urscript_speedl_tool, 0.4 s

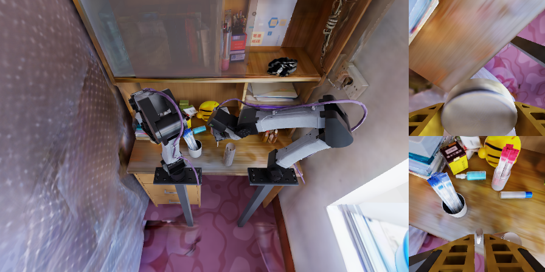R 65 653 524, -25 73 64, 94 2 34, 4. L -234 724 535, 0 100 -2, 69 -1 -73, 57. Camera 965, 0 80 60, 100 0 0

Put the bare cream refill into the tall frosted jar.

speedl(in_tool([-0.032, 0.048, -0.037, -0.15, 0.12, 0.14]), a=5) # right
rq_move(255) # right
speedl(in_tool([0.000, 0.000, 0.000, 0.00, 0.00, 0.00]), a=5) # left
rq_move(120) # left
